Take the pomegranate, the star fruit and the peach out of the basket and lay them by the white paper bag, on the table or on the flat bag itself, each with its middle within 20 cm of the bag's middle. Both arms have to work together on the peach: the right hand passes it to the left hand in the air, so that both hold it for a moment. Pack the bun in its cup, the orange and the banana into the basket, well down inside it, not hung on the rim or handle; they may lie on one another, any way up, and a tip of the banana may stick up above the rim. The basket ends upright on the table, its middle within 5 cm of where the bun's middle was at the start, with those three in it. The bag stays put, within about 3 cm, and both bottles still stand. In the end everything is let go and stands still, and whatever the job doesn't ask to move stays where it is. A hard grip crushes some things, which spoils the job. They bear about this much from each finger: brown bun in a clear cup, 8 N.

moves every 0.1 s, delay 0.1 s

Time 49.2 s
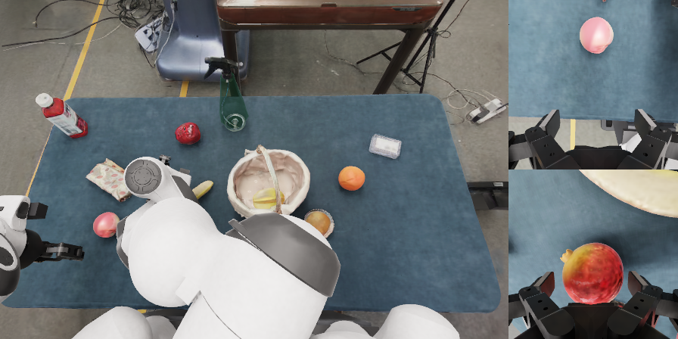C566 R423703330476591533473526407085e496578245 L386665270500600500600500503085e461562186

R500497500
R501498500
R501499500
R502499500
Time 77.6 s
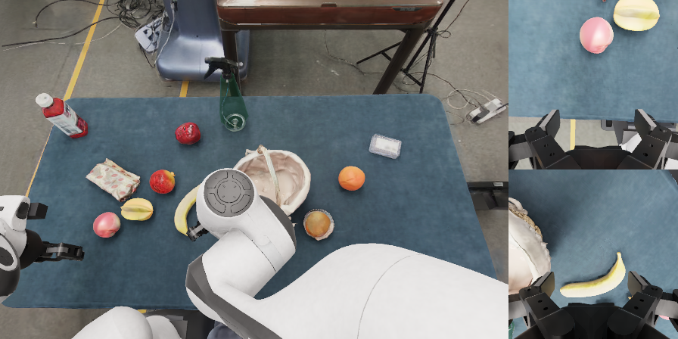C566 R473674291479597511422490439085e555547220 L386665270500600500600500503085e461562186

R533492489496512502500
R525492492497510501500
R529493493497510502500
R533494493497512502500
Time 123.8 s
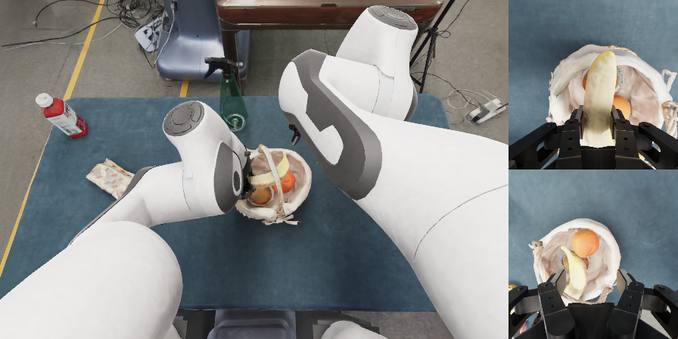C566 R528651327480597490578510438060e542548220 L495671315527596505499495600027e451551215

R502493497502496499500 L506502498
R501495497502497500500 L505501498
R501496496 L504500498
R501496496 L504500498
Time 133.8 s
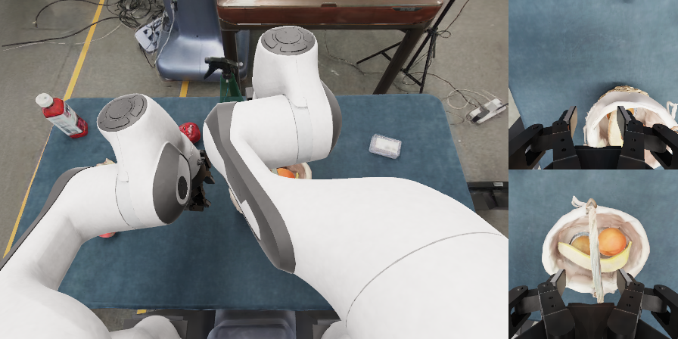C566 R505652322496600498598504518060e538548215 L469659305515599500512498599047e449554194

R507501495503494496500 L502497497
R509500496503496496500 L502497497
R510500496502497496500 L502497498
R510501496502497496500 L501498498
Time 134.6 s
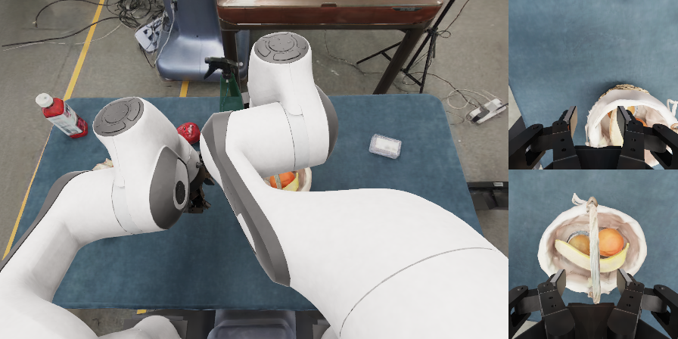C566 R506652321500600500597500523060e537549213 L469658304516599501512497599047e448554191

R502499500 L502501501
L502501502
L502501502
L501501502
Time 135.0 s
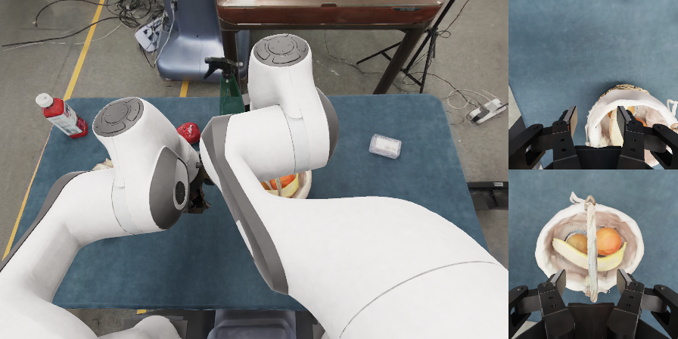C566 R507652321500600500597500523060e537549212 L469658304516599501512497599047e448555191

L501501502
hold
hold
hold
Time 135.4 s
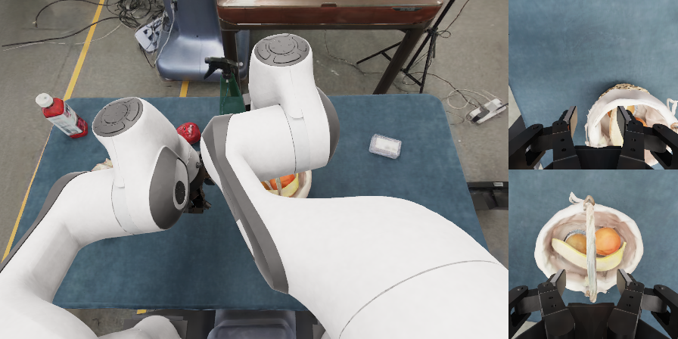C566 R507652321500600500597499523060e537549212 L469658304517599501512497599047e448554191

hold
hold
hold
hold
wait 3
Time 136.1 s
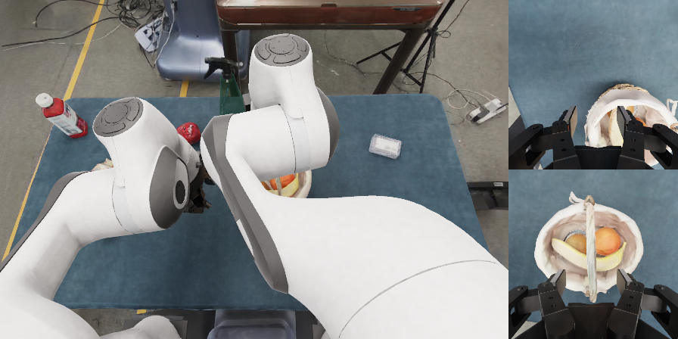C566 R507652321500600500597500523060e537549212 L469659304517599501512497599047e447554192

hold
hold
hold
hold
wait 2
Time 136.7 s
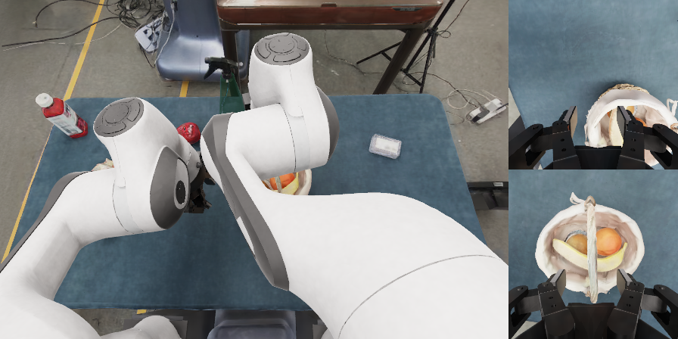C566 R507652321500600500597500523060e537549213 L469658304517599502512496599047e448554192

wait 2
R500506499
R500511500500501500500
R500512500
R501514501
R501514502
R501514502
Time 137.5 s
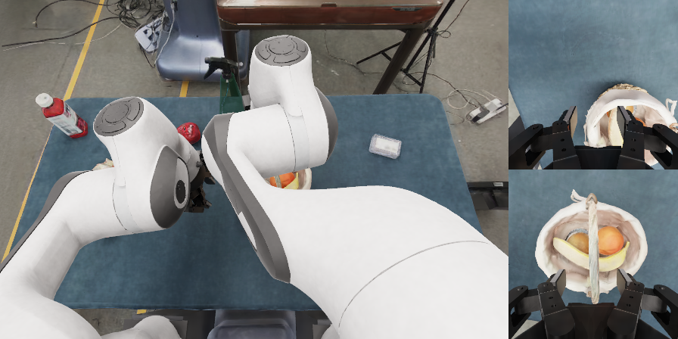C566 R506654321499600498597501524060e538549215 L469658304517599502512496599047e448554192

R501515501503502499500
R501515500503502499500
R502515500503502499500
R502512500502502499500
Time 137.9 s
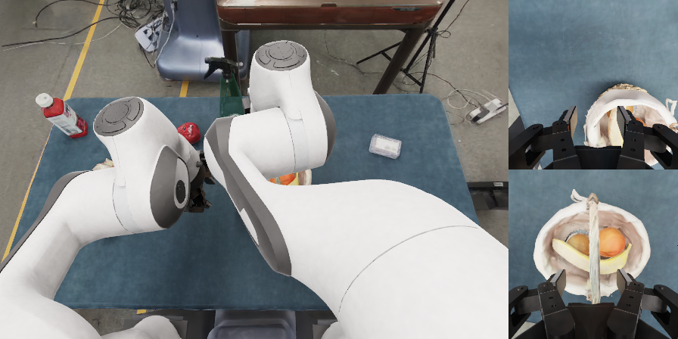C566 R506657321499600498597501524060e538548216 L469658304517599502512496599047e448554192

R502509500502503499500
R502506501503503499500
R502505501503503499500
R502505501503502499460
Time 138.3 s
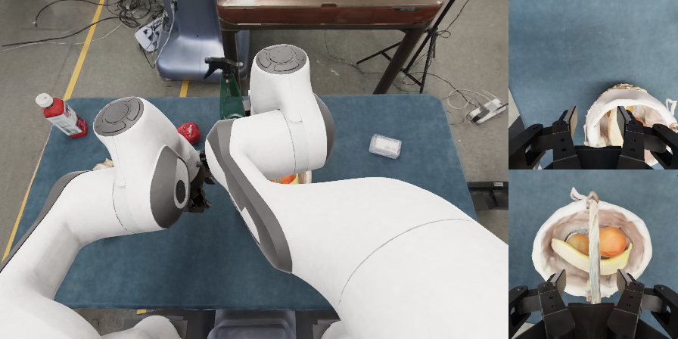C566 R506658321499600498597502524060e538548217 L469658304517599502512496599047e448554192

R502505500503502499460
R502504500502502499460
R502503499502501499460
R501501499501501499462
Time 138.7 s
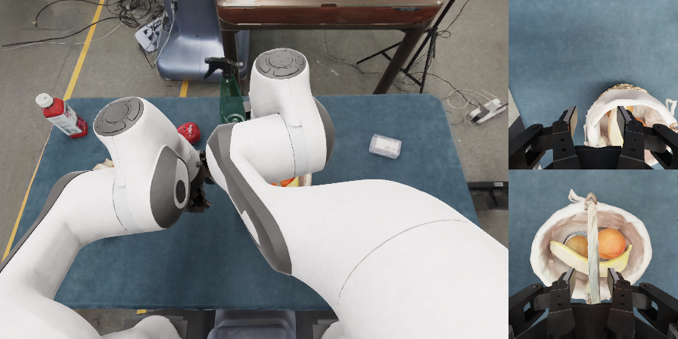C566 R506660322499600499598501522030e538548217 L469658304517599502512496599047e448554192

R501499499501500499470
R501498499500500500479
R500498499500500500487
R500498500500500500488
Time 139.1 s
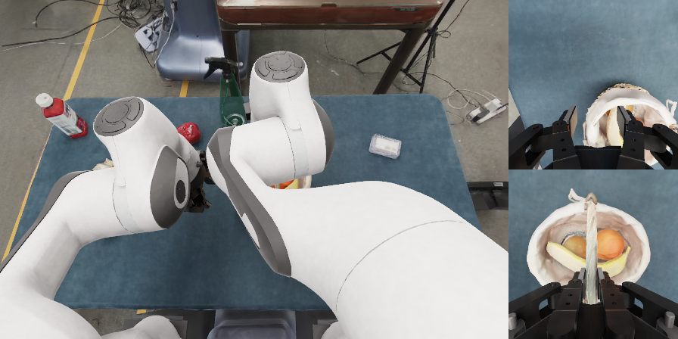C566 R507660321500600500598500522012e538548217 L469658304517599502512496599047e448554192

R500498500500500500488
R500498500500500500488
R500498500
R500498500
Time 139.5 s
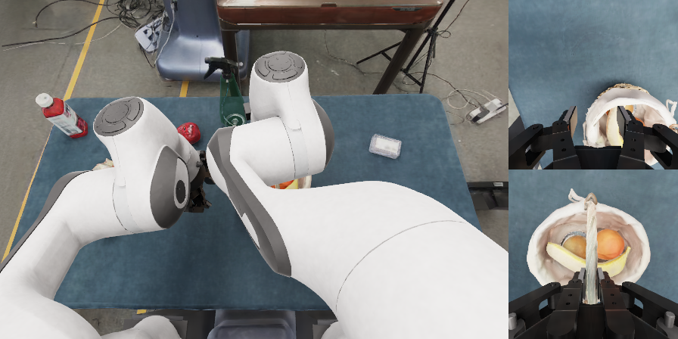C566 R507660321500600500598500522012e538548217 L469658304517599502512496599047e448554192

R500498500
R500498500
R500498500
R500498500
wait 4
R500491499
R500483499
R506477495
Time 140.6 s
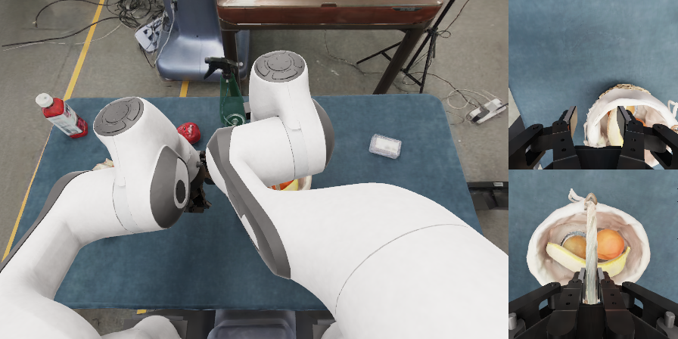C566 R507659322500600500598499522012e538549216 L469658304517599501512497599047e448554192

R510473492
R518478485
R524485479
R529493474
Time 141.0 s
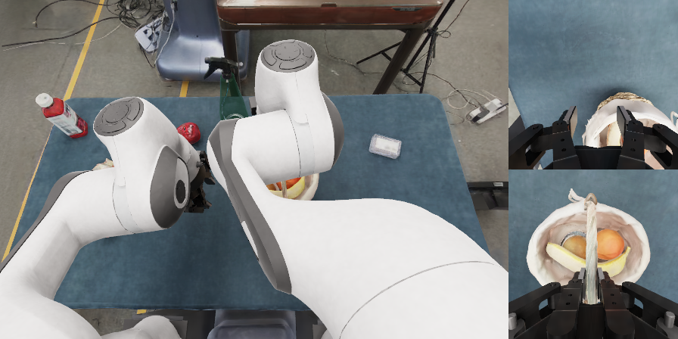C566 R511653320501600500598499520012e536549210 L469658304517599501512497599047e448554192

R533498470
R534500469
R534500469
R533500469
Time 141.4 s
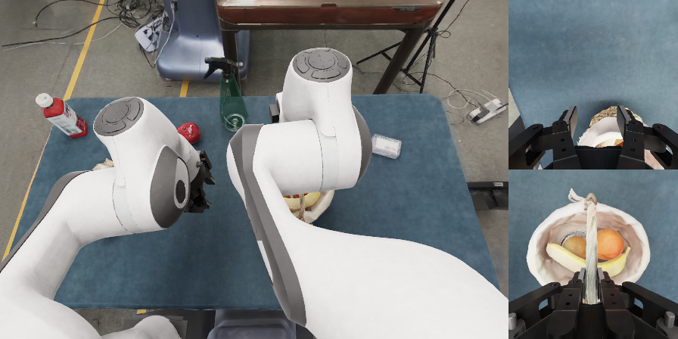C566 R522652313502600499598499520012e535551200 L469658304517599501512497599047e448554192

R532500469
R531500469
R531499469501498502490
R529500471501498502490
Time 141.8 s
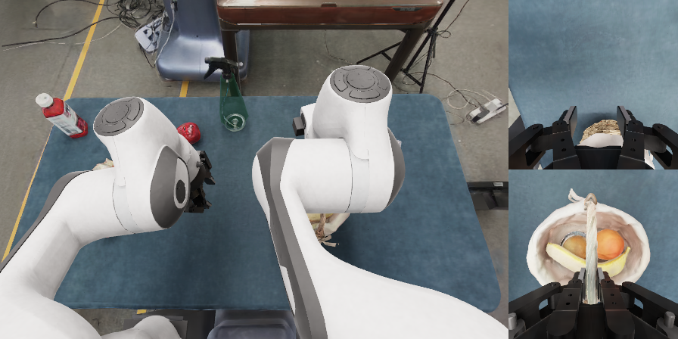C566 R532652306502600499598498520012e534553192 L469658304517599501512497599047e448554192

R525501473501498502490e503511469
R518501478500498502490e504509475
R512506483500497502490
R508509487500497501490
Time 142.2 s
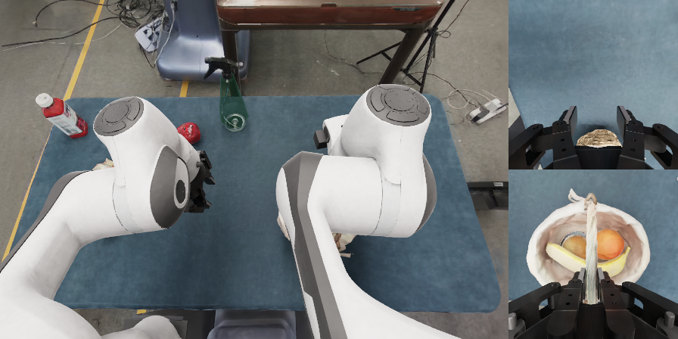C566 R541652299501600500598499519012e534555184 L470658304517599501512496599047e448554192

R505510491500497501490
R502511495
R500511498
R499511501
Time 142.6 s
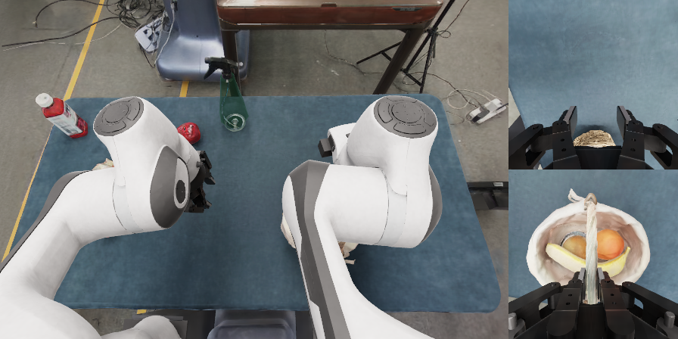C566 R542655296501600499598499520012e534556182 L470658304517599501512497599047e448554192

R499509502501498501490
R498510503501498501490
R497511504501498501490
R497511504501497502490
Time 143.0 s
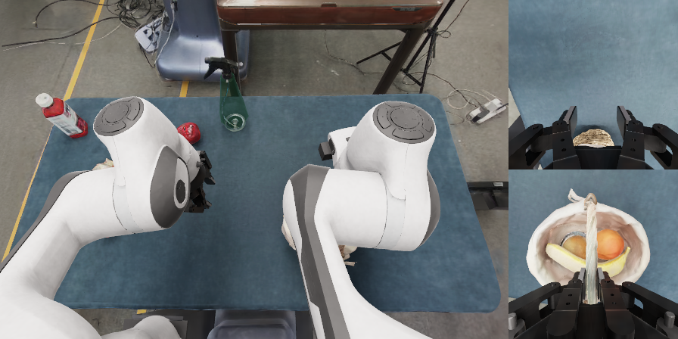C566 R543657296501600499598499520012e534556182 L470658304517599501512497599047e448554192

R496510504501497502490
R496509504501497502490
R496507505
R495506505
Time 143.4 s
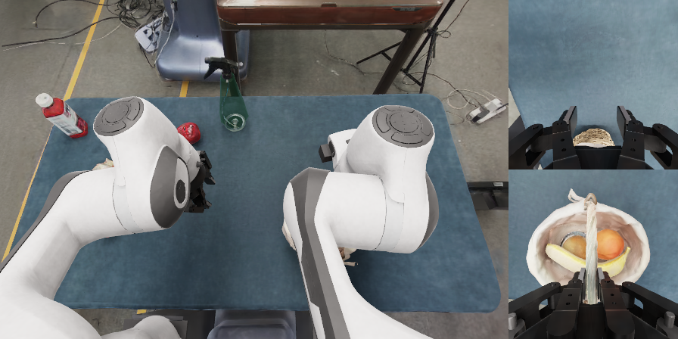C566 R543658296502600499598499520012e534556183 L470658304517599501512497599047e448554192

R495505505501498502540
R495505505501498502540
R496505504500498502540
R497505502499499502538
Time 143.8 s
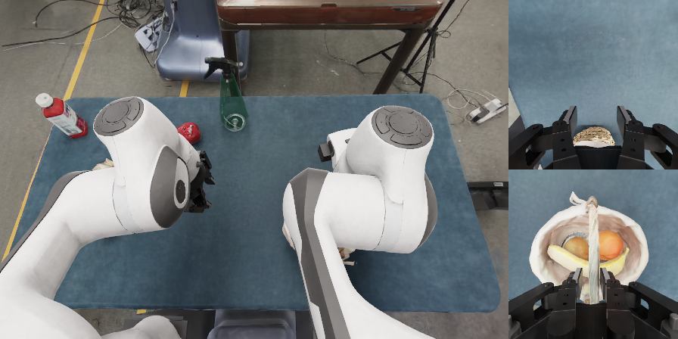C566 R542658297501600501598499521026e534556183 L470658304517599501512497599047e448554192

R498505500499500501530
R499503500499500501522
R500501500500500500514
R500499500500500500505
